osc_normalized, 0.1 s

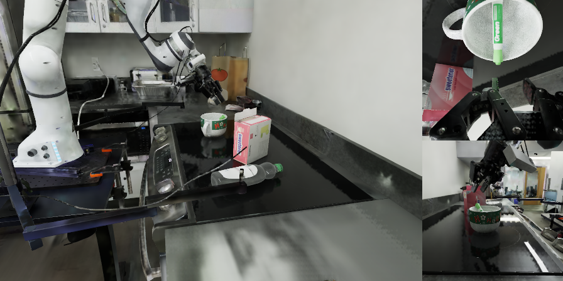R 629 130 162, 49 -39 -78, 65 76 3, 38. Camera 371 -952 423, 18 91 -38, 98 -20 0

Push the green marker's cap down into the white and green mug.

[0.001, -0.001, 0.028, 0.000, 0.000, 0.000, -0.84]
